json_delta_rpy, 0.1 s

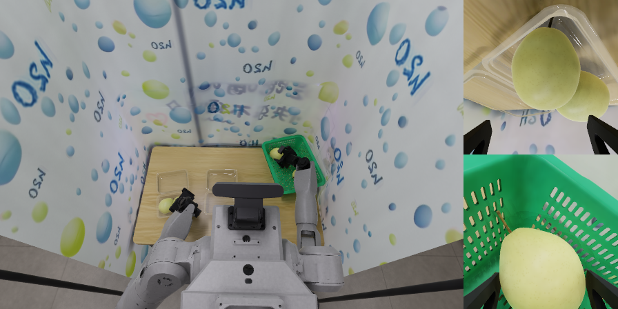R 689 -219 58, 64 54 -55, 75 -59 30, 75. L 360 321 110, 42 40 -81, -83 53 -17, 83. Camera -115 30 1343, 53 2 -85, 3 -100 -1

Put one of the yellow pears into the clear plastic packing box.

{"right": {"grip": 0.77}, "left": {"position": {"x": -0.4, "y": -0.9, "z": 1.3}}}
